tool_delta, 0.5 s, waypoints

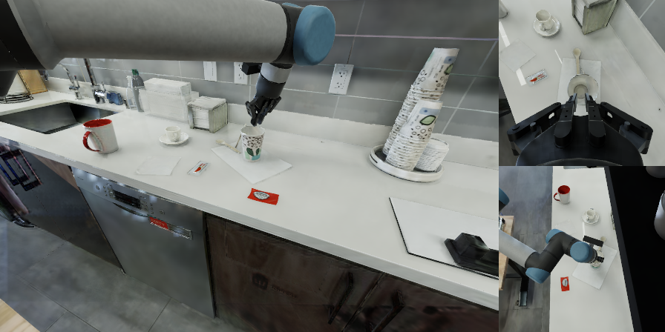R 34 219 633, -21 91 35, 75 -7 66, 18. Camera 385, 2 53 85, 100 -3 0

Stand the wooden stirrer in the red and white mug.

R533498517498476487499
